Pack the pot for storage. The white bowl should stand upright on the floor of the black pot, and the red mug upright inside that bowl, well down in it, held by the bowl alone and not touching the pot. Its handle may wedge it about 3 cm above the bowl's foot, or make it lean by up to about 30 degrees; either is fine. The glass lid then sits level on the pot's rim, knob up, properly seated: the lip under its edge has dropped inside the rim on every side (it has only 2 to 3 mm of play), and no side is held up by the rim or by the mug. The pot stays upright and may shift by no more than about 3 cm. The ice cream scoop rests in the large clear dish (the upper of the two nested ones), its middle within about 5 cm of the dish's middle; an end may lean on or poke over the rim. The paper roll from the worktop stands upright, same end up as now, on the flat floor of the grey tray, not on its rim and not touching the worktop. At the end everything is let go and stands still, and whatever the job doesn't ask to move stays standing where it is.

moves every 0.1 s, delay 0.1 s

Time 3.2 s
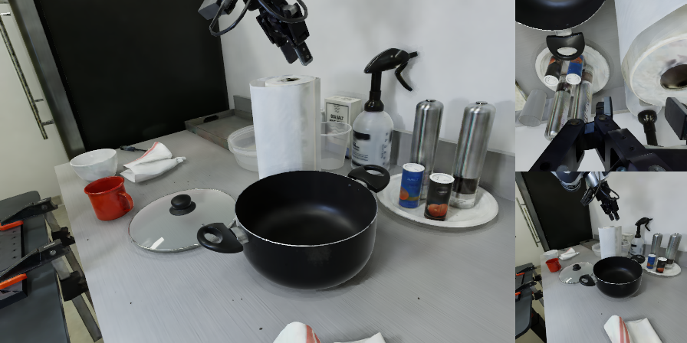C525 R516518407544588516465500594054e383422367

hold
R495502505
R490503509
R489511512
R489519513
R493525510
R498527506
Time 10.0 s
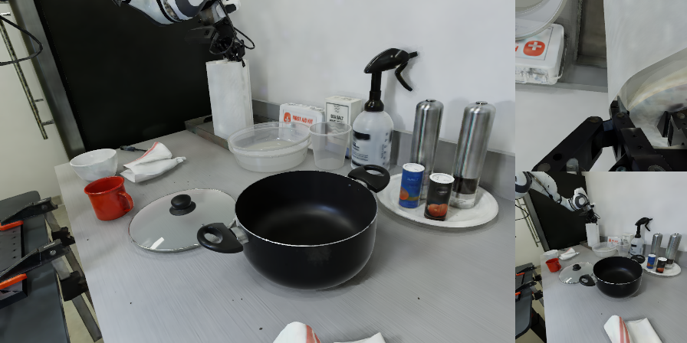C525 R479532530531589534429497571029e389464412

R504500499499501497490
R502500499
hold
hold
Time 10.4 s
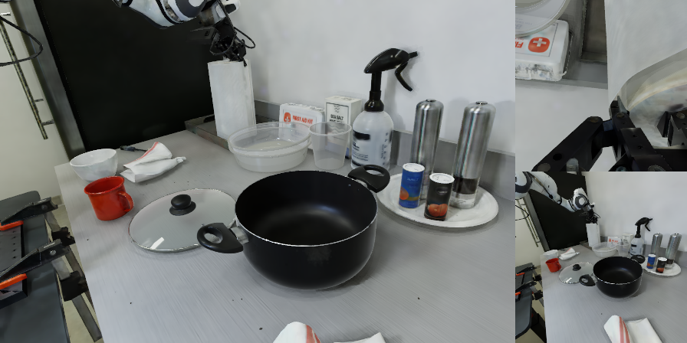C525 R481532530533588533430499571029e389465413

hold
hold
hold
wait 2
R499501499499500500524
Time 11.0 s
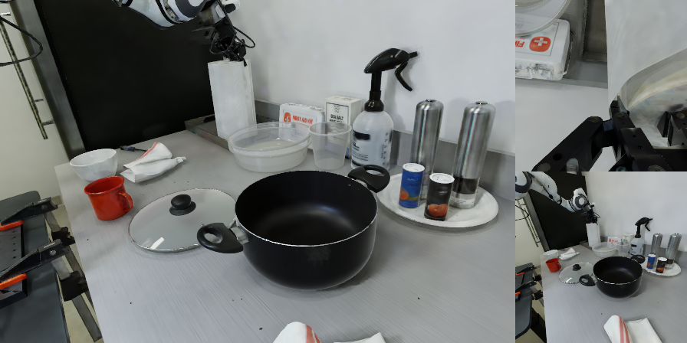C525 R481532530534588533430500572029e389465413

R499500499499500500524
R499500499499500500524
R498500500500500501515
R497494501500500501506
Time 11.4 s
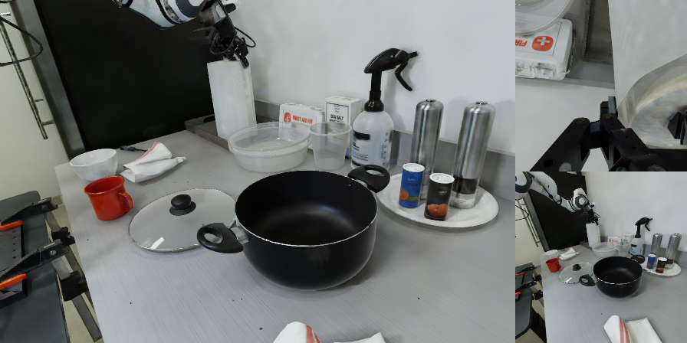C525 R481532529535588533430501572049e389465413

R497487501
R497479501
R497473500
R492465499
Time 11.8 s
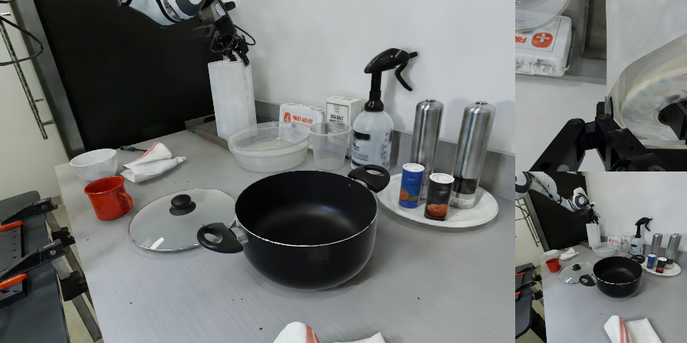C525 R482530530535588533430501571053e388464413

R488459498
R474461497499499502500
R463466496498497502500
R447481493494487502500
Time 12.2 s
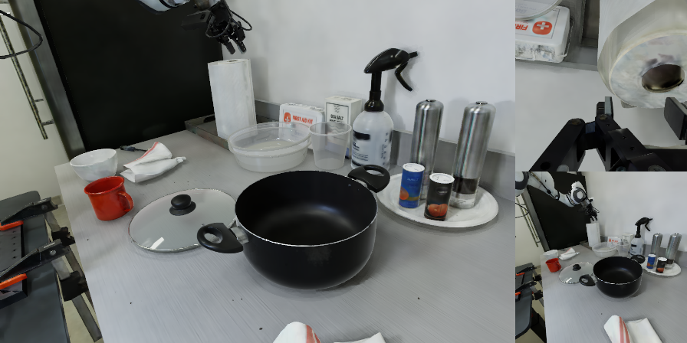C525 R479519532535587534430500571053e387460412

R436494490491479501500
R427507488488470501500
R422514486487464500500
R420519486488461500500
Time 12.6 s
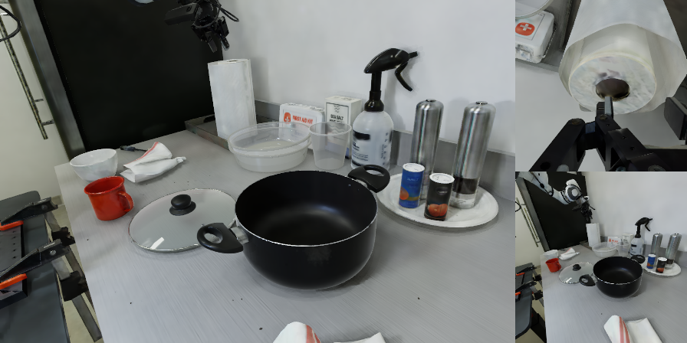C525 R463518533529590534417505556053e381451410

R420521486488460499500
R423520487489460499505
R426519487489460498505
R429518487489460498505
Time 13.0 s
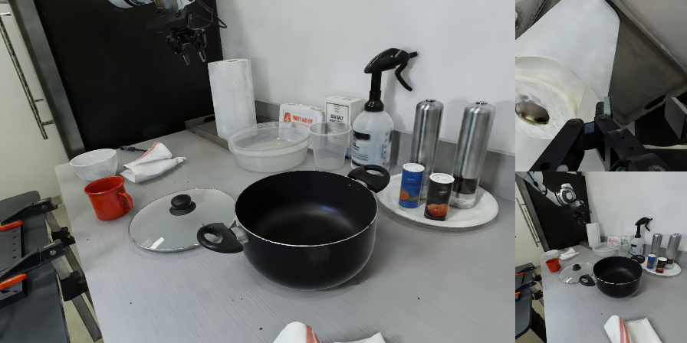C525 R440526532517594530402511519056e377444407

R431517487489460498500
R432516487489460499500
R433516488488460499500
R433515488488460499500
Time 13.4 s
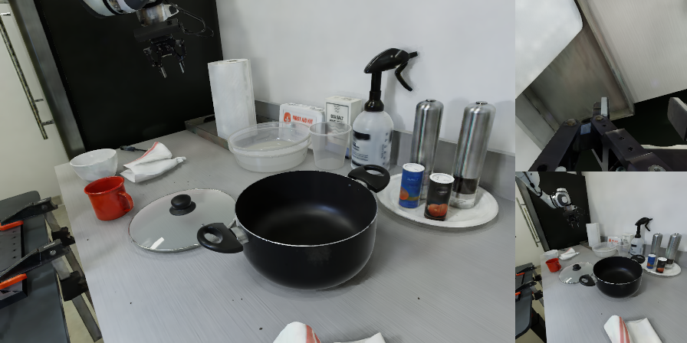C525 R419534531508597524403513479058e375442407

R432516490489460499500
R430518492489460499500
R429521494489459499500
R429529496489460499505
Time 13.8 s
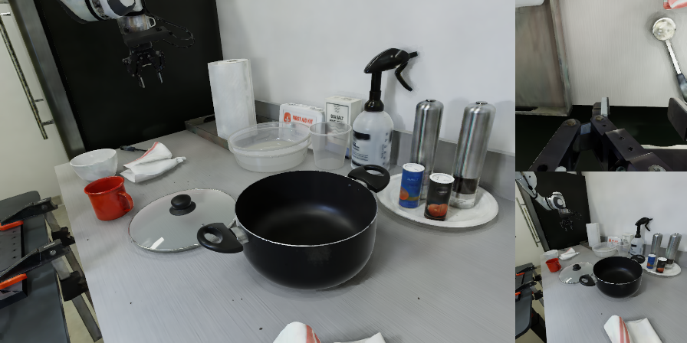C525 R398540529502599513419509442058e372442408

R430535498489460499505
R436545499491466499500
R441553501493473500500
R456556503496482501500
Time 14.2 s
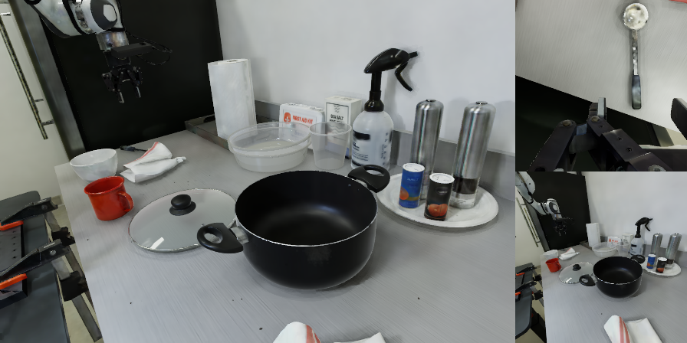C525 R376553527501600502446502416064e367446413

R467557505499490501500
R481549508501494502500
R491542509502497501500
R497529510503498501500
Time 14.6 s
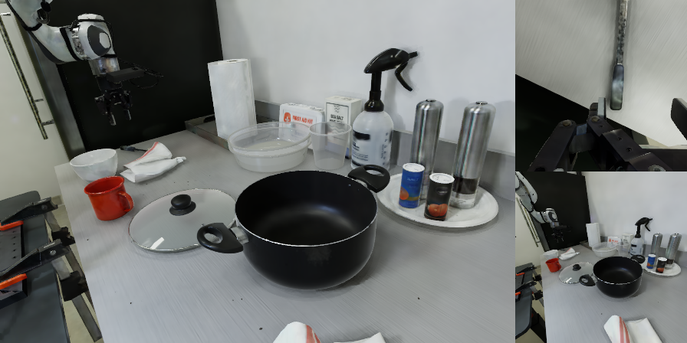C525 R365571525500600497455498411064e365454419

R500519511503499501500
R500507511
R499500511
R499496511
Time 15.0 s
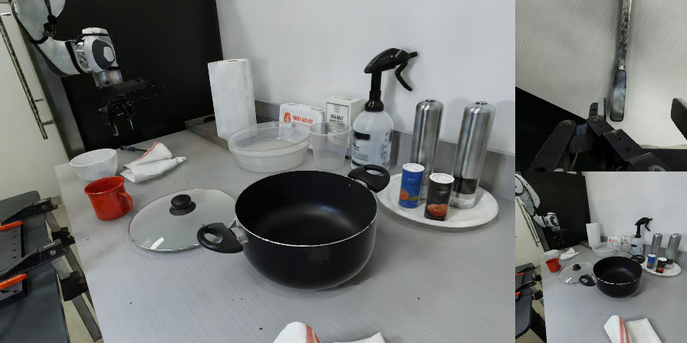C525 R365579525500600498456498410064e366458421

R499495510
R499495509
R498496509
R498497507
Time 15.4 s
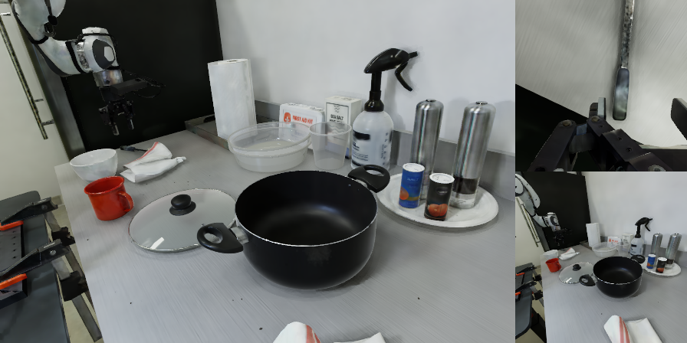C525 R365579526500600499455499410064e366458421

R499498505
R499500503
hold
hold
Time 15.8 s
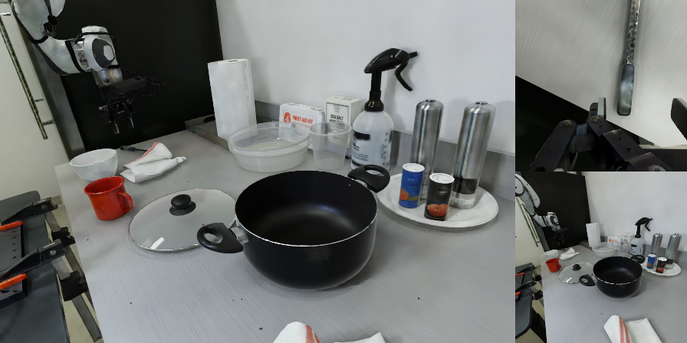C525 R365578528500600500456500410064e366459421

hold
hold
hold
hold
R501505499500503500485
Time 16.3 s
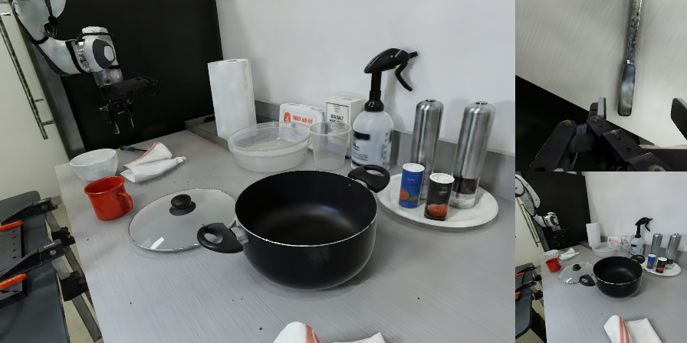C525 R365578528500600500456500410064e366459422

R503510499500506500485
R503523499500507500484
R503533499500506500494
R501538499500505500500
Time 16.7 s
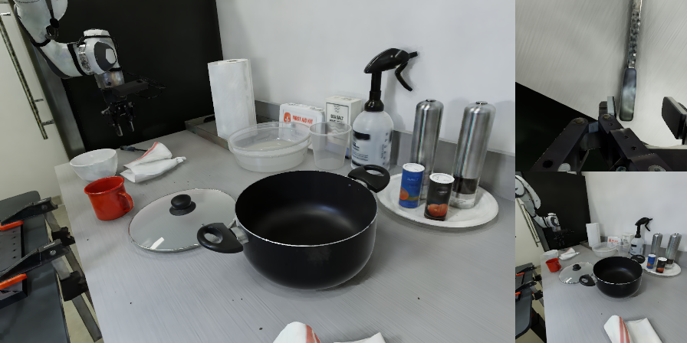C525 R366581528500600500454500411046e366461422

R500539501500504500500
R499531502500503500500
R499524503
R500517503
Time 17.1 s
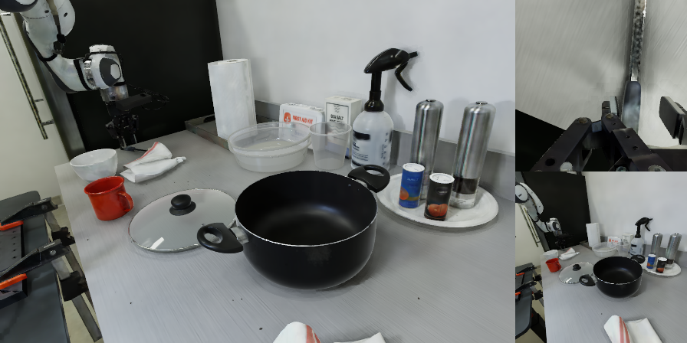C525 R366593527499600500453499412044e366467424

R501513503
R501508503
R501504502
R501501502
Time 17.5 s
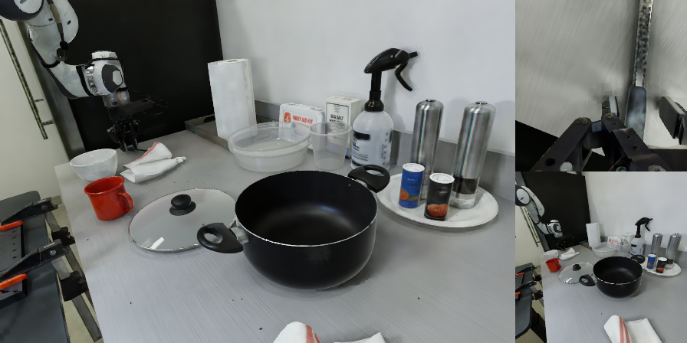C525 R366597527498600500452499412044e366470425

hold
hold
hold
hold
